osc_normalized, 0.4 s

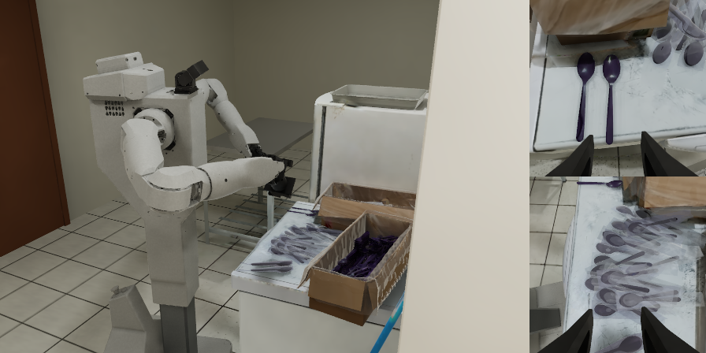R 476 -56 259, 14 66 -74, 98 -22 -2, 37. L 416 365 120, 72 -24 -66, -31 -95 0, 36. Base. Head 6 55. Camera 689 -1644 917, -17 92 -34, 98 18 0

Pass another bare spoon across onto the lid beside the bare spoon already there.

[-0.002, -0.007, 0.007, 0.003, -0.003, 0.002, 0.15, -0.036, -0.012, 0.048, -0.003, 0.012, 0.002, 0.18, 0.000, 0.000, 0.000, 0.000, 0.000]
